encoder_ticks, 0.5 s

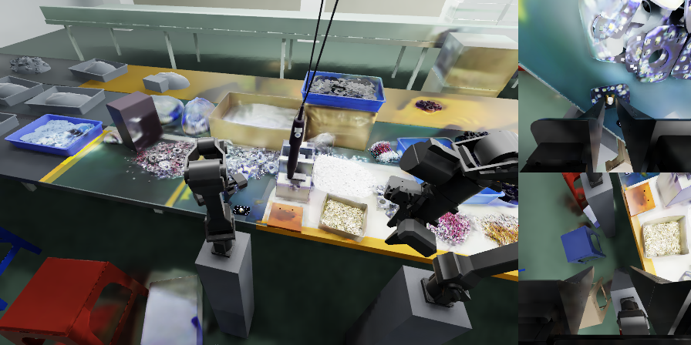R joints 87 61 77 -85 -5 15, -7 -110 248, -7 37 -93, 95 -25 -17, 53. L joints 20 75 35 -51 0 -25, 162 368 20, -2 -1 -100, 71 -71 -1, 16. Camera -371 100 715, 71 17 -68, 23 -97 0
3043,2746,2925,1086,1992,2217,53,2279,2904,2450,1464,2051,1767,16

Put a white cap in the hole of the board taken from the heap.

3043,2746,2925,1086,1992,2217,52,2279,2889,2474,1426,2051,1767,14
